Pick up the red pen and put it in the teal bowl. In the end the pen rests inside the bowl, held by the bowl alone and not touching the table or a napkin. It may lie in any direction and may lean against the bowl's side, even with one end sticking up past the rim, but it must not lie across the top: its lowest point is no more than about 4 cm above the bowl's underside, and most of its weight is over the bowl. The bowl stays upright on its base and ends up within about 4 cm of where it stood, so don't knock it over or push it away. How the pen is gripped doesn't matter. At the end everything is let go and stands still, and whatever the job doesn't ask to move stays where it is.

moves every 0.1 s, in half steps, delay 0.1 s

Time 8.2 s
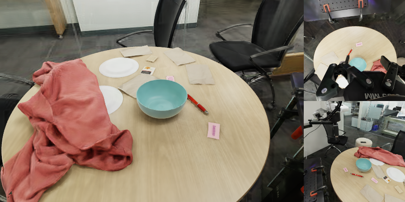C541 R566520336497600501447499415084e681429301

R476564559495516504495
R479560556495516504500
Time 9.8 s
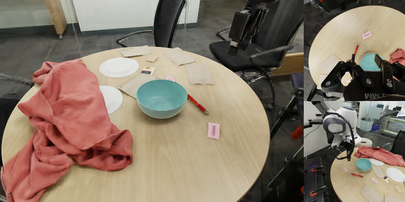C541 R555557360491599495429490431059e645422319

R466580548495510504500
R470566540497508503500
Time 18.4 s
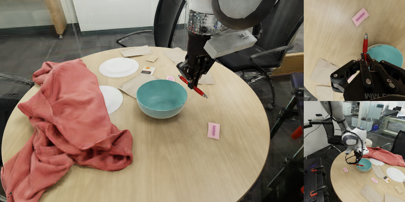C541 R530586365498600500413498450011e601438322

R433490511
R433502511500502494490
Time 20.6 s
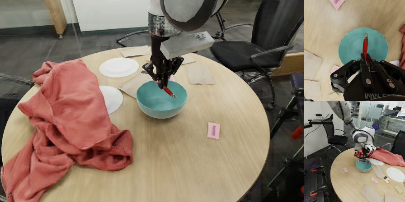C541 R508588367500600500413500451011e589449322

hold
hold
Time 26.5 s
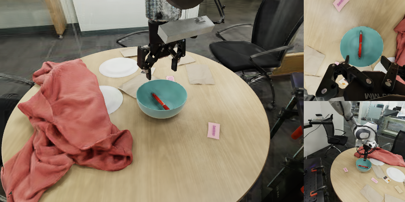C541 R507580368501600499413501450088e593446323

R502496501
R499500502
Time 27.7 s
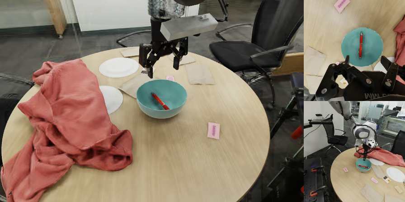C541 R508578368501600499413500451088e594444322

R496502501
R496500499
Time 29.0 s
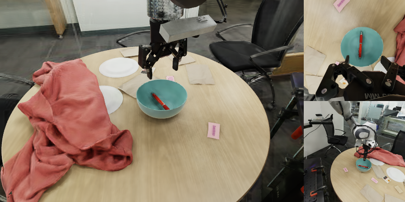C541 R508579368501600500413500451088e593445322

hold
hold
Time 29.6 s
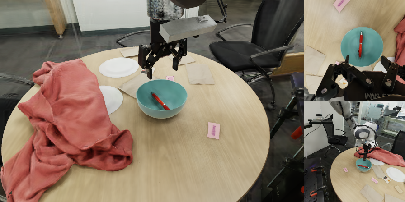C541 R508579368501600500413500451088e593445322

done
